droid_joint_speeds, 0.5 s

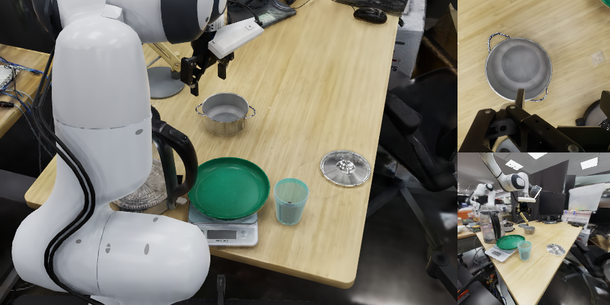R joints -4 20 -3 -109 2 129 -59, 616 -74 153, -1 0 -100, -76 64 1, 88. Camera -407 -173 918, 72 4 -69, 5 -100 0

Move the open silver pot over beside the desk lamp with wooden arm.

[0.00, 0.00, 0.00, 0.00, 0.00, 0.00, 0.00, 0.01]
